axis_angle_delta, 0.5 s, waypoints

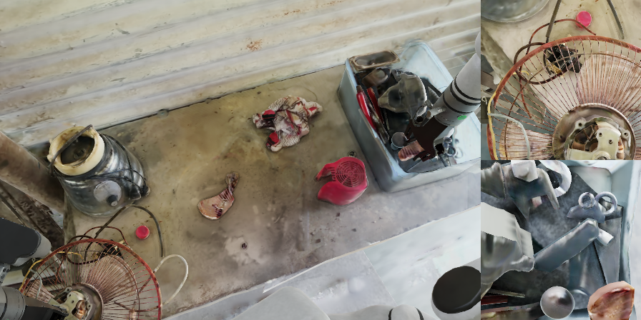R 258 -448 184, 0 0 -100, -100 9 0, 32. L 268 304 208, 1 -1 -100, -71 -71 0, 8. Camera 106 39 864, 39 -19 -90, -44 -90 0

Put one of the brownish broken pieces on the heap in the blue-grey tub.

right position: 0.0 -1.0 -0.9; gripper: 0.0
left position: 0.0 0.0 0.0; gripper: 0.0
